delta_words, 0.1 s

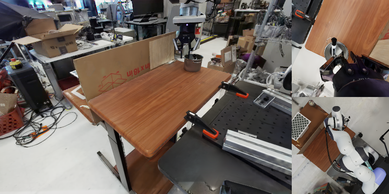R 194 258 738, -5 97 -25, -95 3 30, 31. Camera 326, -3 57 82, 100 5 0

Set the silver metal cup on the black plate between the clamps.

R left 6 down 11 near 5 cw 1 tipleft 2 close 1
